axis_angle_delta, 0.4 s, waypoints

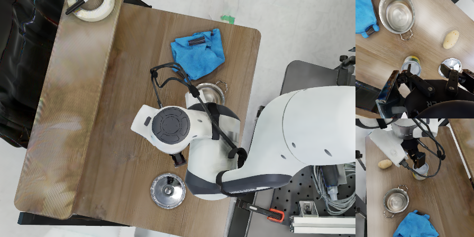R 591 46 84, 1 1 -100, -61 79 0, 78. Camera 551 118 1175, 4 -12 -99, -95 -30 0

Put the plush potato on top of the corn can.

position: -10.5 3.4 -1.3; rotation: -0.05 0.01 -1.00 9.6; gripper: 7.4
